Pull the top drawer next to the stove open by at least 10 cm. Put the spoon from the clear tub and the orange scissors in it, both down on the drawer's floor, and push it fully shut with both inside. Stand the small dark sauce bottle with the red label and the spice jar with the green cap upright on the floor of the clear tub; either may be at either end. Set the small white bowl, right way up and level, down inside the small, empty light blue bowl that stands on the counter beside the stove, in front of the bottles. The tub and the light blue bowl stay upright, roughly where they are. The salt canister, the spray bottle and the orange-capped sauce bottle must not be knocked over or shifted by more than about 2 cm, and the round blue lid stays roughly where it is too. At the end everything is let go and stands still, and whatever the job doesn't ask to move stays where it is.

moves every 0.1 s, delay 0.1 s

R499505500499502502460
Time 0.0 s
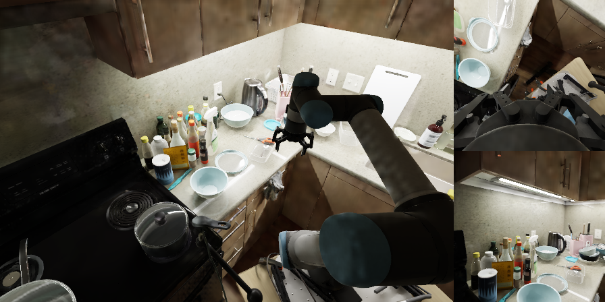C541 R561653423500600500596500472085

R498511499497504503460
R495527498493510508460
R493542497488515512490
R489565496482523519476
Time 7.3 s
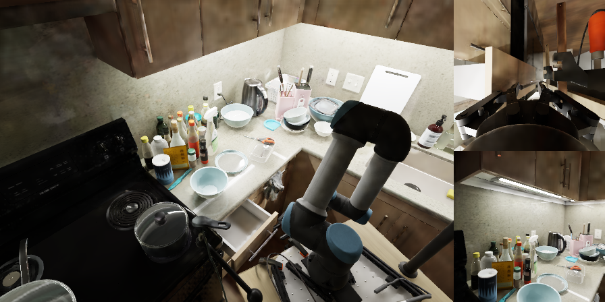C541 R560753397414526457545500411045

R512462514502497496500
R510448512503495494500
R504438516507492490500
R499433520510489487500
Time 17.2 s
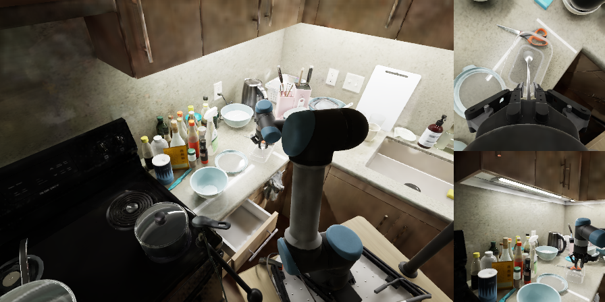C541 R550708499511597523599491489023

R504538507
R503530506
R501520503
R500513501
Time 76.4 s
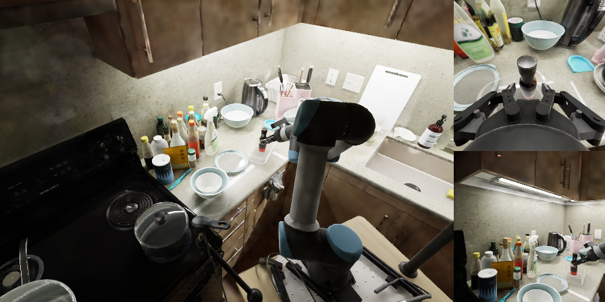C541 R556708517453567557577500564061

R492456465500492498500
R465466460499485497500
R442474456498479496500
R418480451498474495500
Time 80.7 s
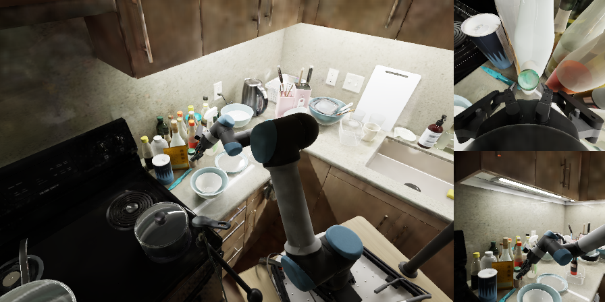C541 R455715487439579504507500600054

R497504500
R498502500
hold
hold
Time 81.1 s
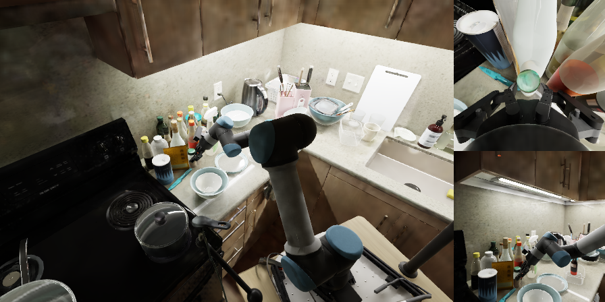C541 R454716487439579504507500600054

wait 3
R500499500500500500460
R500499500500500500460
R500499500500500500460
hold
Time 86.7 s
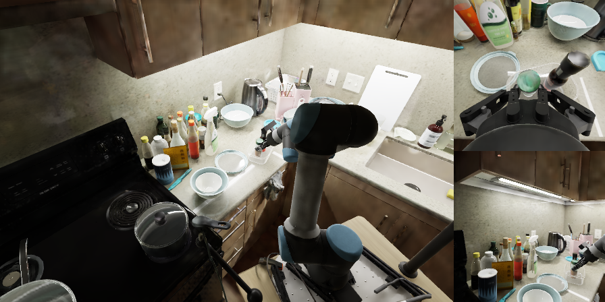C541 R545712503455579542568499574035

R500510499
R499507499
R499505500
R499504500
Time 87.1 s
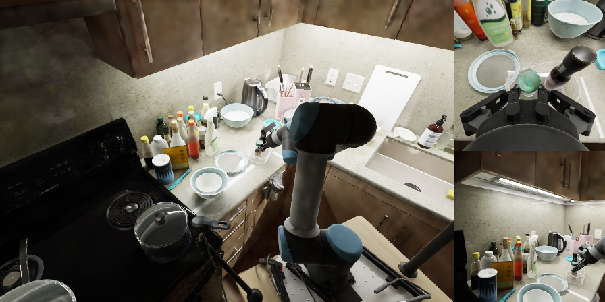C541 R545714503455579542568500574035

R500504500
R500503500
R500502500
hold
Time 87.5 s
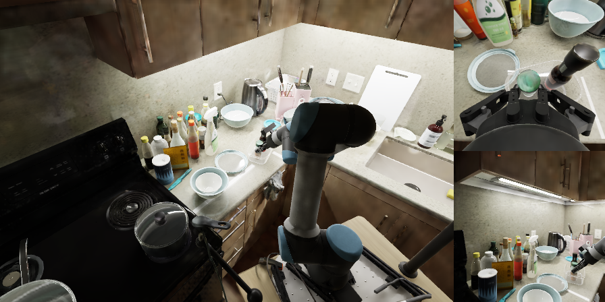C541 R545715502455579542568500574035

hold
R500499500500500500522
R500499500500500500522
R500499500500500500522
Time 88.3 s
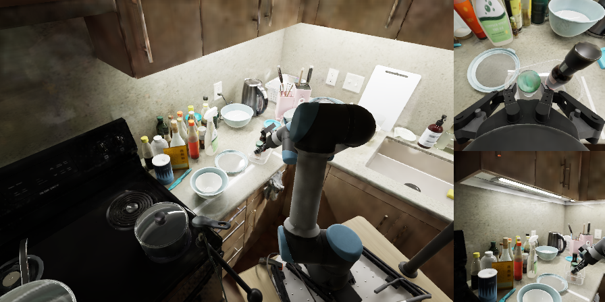C541 R545715502455579541568500574057

hold
R502495498
R504491497
R509479491
R515469486
R521453480
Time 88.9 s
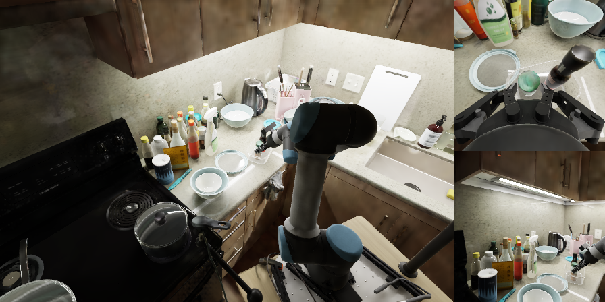C541 R545713502455579541568500574056

R526441476
R532433470
R537430465
R540435462
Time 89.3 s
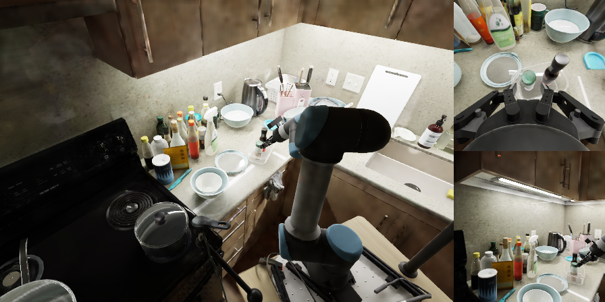C541 R551699497455579541567500574056

R541441461
R537452464
R533460468
R525471475
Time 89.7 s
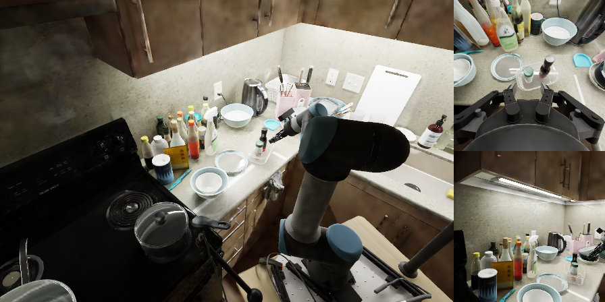C541 R561684488455579542567500574056

R519479481
R512488488
R507494492
R504498496
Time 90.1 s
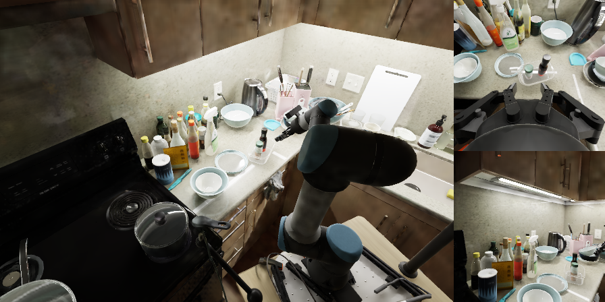C541 R566678483455579542567500574056

R502500497
R501501498
R501501499
hold
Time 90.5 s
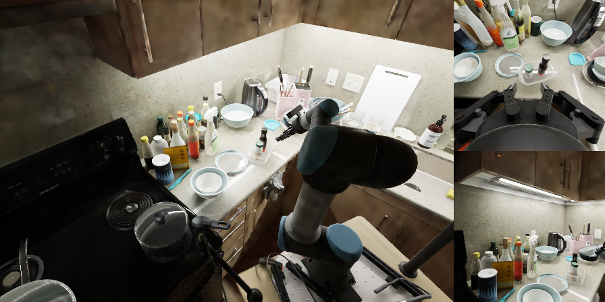C541 R567678483455579542567500574056

hold
hold
hold
hold
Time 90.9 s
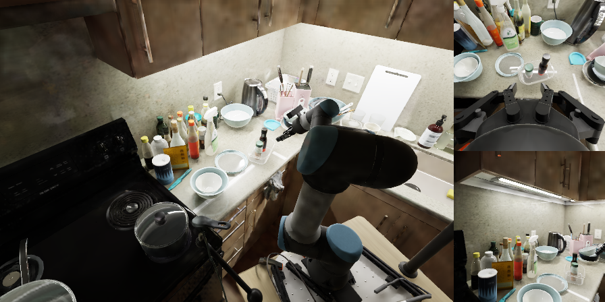C541 R567678482455579541568500574056

hold
hold
hold
hold
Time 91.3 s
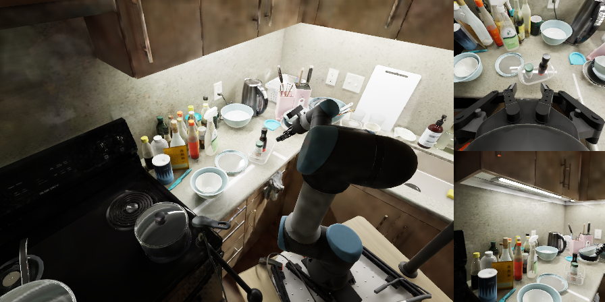C541 R567678482455579541568500574056

hold
hold
hold
hold
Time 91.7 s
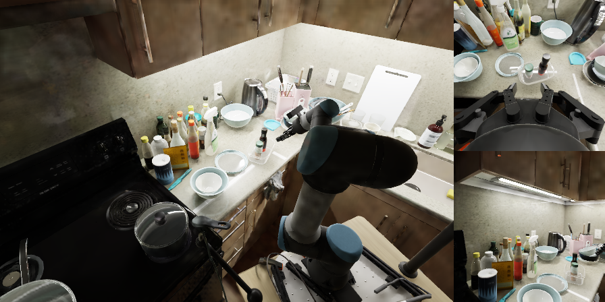C541 R567678482455579541568500574056

done
